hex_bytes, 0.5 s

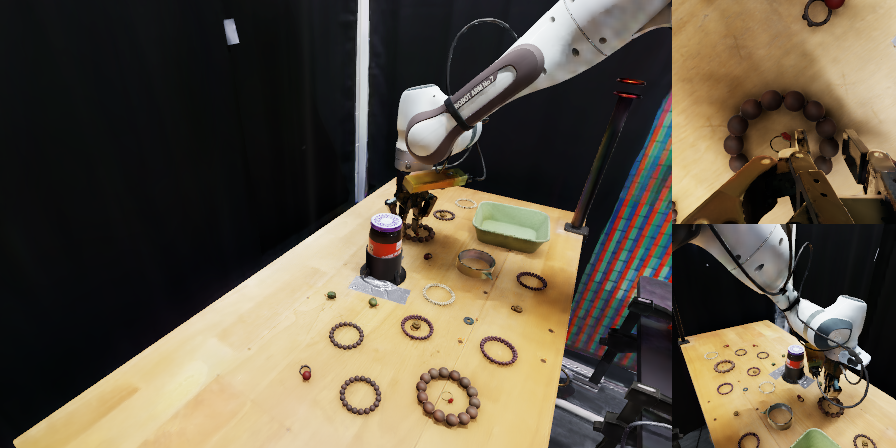R 186 455 770, 2 100 -2, -96 1 -29, 32. Camera 484, 0 50 87, 100 1 0

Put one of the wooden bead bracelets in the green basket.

8078048598078097EEA26
